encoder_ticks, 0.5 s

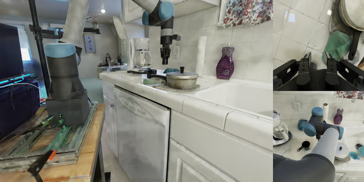R joints -172 -70 100 -117 -91 48, 551 208 123, -3 -3 -100, -64 -76 4, 34. Camera 232 -642 184, 14 95 -28, 99 -15 -2
93,1246,3185,712,1007,2598,34

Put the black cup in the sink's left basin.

257,1297,3152,707,994,2617,34
